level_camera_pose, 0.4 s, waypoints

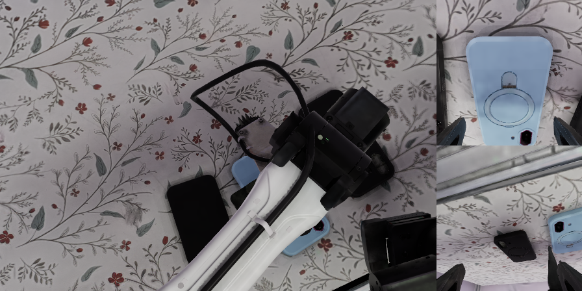R 231 649 72, -7 93 35, -98 0 -18, 95. L 93 709 117, -1 100 2, 85 0 53, 93. Camera 746, 1 97 26, 100 -1 0
R558662268493593535402500482095 L523677279499600502585500553093

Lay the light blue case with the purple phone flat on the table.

L524682278499600506585498553094
